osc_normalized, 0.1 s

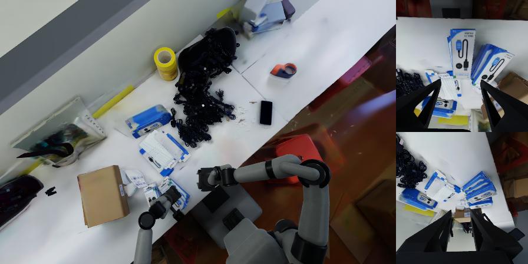R 339 -32 258, 30 36 -88, -76 65 0, 39. L 366 142 201, 1 -1 -100, 0 100 -1, 80. Camera 392 -71 1295, 11 -10 -99, -66 -75 0

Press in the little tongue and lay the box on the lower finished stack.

[0.000, 0.000, 0.000, 0.000, 0.000, 0.000, 0.11, 0.001, 0.001, 0.015, 0.000, 0.000, 0.000, -0.77]
